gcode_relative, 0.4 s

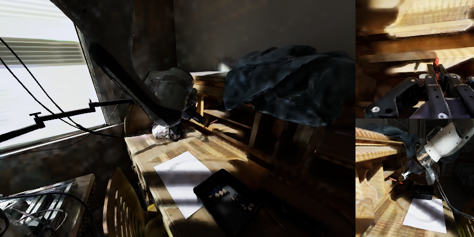R 696 163 204, 74 3 -67, -6 100 -1, 7. Camera 401 -293 469, 29 87 -39, 94 -34 -6

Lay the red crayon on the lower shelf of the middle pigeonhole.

G91 G1 X17.9 Y1.1 Z-5.6 A0.1 B-1.7 C0.1 S0.4
